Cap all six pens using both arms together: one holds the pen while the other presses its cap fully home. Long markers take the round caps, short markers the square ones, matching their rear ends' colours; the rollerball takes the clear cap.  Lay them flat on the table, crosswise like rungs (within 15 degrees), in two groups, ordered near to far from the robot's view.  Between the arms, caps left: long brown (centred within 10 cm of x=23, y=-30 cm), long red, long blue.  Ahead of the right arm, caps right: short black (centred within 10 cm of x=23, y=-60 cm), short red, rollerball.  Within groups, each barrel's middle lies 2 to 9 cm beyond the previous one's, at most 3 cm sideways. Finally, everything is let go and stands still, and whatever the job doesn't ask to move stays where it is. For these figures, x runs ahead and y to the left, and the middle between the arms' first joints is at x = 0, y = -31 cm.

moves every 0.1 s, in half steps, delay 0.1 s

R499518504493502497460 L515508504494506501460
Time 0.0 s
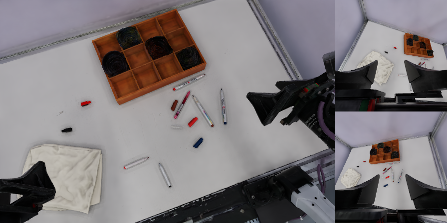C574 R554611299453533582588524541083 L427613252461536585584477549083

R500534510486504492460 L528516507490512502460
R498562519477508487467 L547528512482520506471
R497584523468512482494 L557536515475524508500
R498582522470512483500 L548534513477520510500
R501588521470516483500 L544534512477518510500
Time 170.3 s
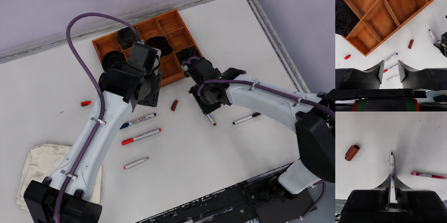C574 R534687308491598516586500550009 L483663310507593537598501479042

R492398475525486492492 L500494500
R490406464537478486492 L500494500
R493420454543474481492 L500494500
R507438449544474474492 L491490485
R513446454547476473492 L480488471
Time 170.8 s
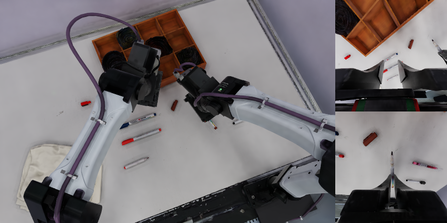C574 R530676300492596527579489561009 L483663310507593537598501479042

R512446466548478475492 L464482448500502500500
R511444473549480478492 L455470441
R510444485544486484492 L459466452507504498500
R510446488542488485492 L453468453508506496500
R510446485541490487492 L452476451507508498500
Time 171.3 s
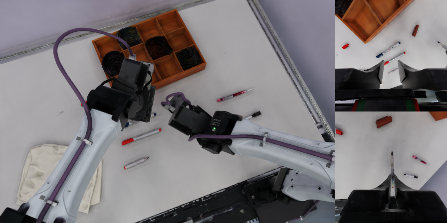C574 R530673291499589545563466570009 L477661297506593535598502480042

R508448483541490487492 L453488444504510498500
R507448478543488488492 L459490436504512498500
R510448478543488488492 L466492434504514498500
R512448482542490490492 L472496439504514498500
R509444479544488489492 L508512471504516498500
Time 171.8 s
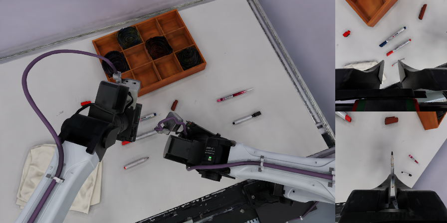C574 R529671284500580560549448570009 L469659283507593536597501477042

R510442478547486489492 L542530498503518500500
R511446483542490490492 L550534514501516498500
R511450486540490491492 L562544529498514499500
R513452490540492491492 L562550542496510502500
R511456483542490490492 L567552557496508502500
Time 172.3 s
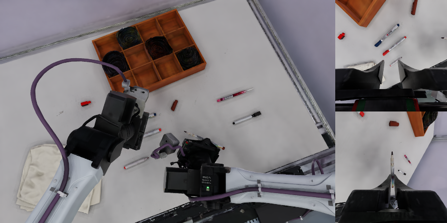C574 R528668277497569572536434566009 L475661281511592537595501469042

R512460489534492489492 L557534553
R510462490534492489492 L556524558
R510460490537490489492 L555522559504500498500
R505458481543486488492 L565528570
R504460488536488490492 L550532550
